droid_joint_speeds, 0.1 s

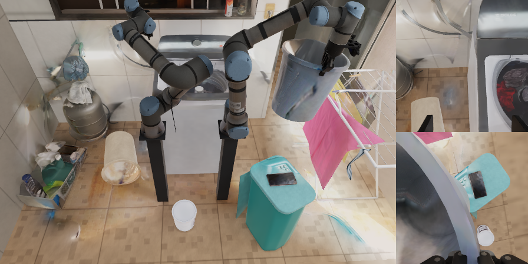R joints -180 -83 -67 -124 91 12, -126 -620 1350, 2 7 -100, -98 21 0, 7. L joints -46 -53 -110 -86 70 42, 376 302 1262, 48 -1 -88, -3 -100 -1, 88. Camera -1206 22 2107, 68 -3 -73, -3 -100 1

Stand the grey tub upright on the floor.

[-0.61, -0.29, -0.24, 0.56, -0.23, 0.22, 1.00, 0.00, 0.00, 0.00, 0.00, 0.00, 0.00, 0.00]
